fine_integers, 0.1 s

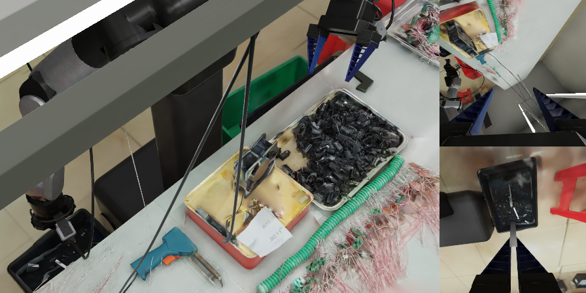R -145 -469 -232, -1 -1 -100, -11 -99 1, 12. L 341 21 447, 33 -71 -63, 88 0 47, 92. Camera 717 -630 1227, -42 40 -82, 69 72 0
-14463,-46938,-23240,31248,-1801,-208,1177,34064,2065,44745,17486,14316,-2631,9167

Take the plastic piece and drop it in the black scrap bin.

-14457,-46953,-23240,31239,-1861,-175,0,34058,2065,44770,17487,14298,-2618,9308
